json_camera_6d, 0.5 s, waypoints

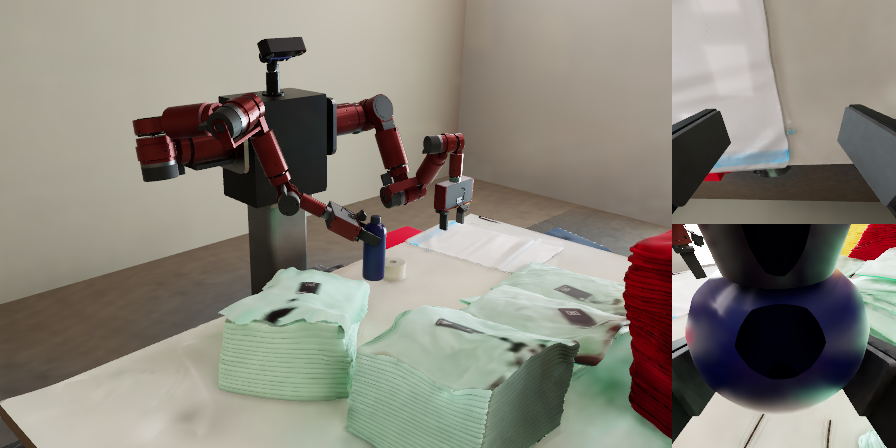R 106 35 1848, 87 43 24, 11 32 -94, 64. L 388 -4 2145, 0 93 36, -73 24 -63, 78. Camera 858, 0 -94 -34
{"right": {"position": [0.106, 0.035, 1.848], "rotation": [0.486, -0.844, -0.227, 0.107, 0.315, -0.943], "gripper": 0.064}, "left": {"position": [0.388, -0.004, 2.145], "rotation": [0.679, 0.262, -0.686, -0.734, 0.242, -0.635], "gripper": 0.078}}

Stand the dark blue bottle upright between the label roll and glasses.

{"right": {"position": [0.114, 0.065, 1.918], "rotation": [0.466, -0.856, -0.221, 0.183, 0.338, -0.923], "gripper": 0.023}, "left": {"position": [0.388, -0.004, 2.145], "rotation": [0.679, 0.262, -0.686, -0.734, 0.242, -0.635], "gripper": 0.078}}
